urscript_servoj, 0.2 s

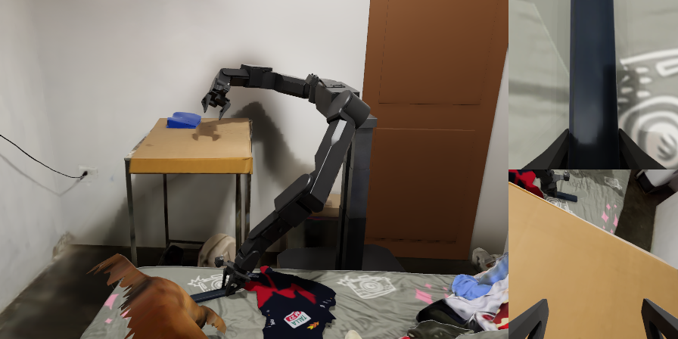R joints -96 49 88 -84 -49 56 10, 499 -151 142, 25 75 -61, 86 12 49, 70. L joints 39 -38 -84 49 98 20 -5, 481 414 -376, 55 15 -82, 27 -96 0, 35. Camera 530 1783 585, -10 -93 -34, -99 11 0
servoj([-1.6837, 0.8560, 1.5298, -1.4647, -0.8575, 0.9825, 0.1718]) # right
rq_move(78) # right
servoj([0.6733, -0.6690, -1.4654, 0.8497, 1.7039, 0.3573, -0.0824]) # left
rq_move(165) # left

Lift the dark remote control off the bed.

rq_move(77) # right
servoj([0.6822, -0.7033, -1.4697, 0.9315, 1.6941, 0.4080, -0.0879]) # left
rq_move(255) # left
